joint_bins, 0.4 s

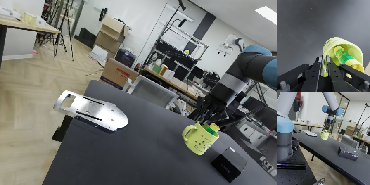R joints -169 -73 103 -119 -90 58, 524 240 189, 0 0 -100, -73 -69 1, 7. Camera 6 495 339, 94 2 -33, 18 -86 48

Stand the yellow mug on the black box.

78 150 96 138 128 78 0
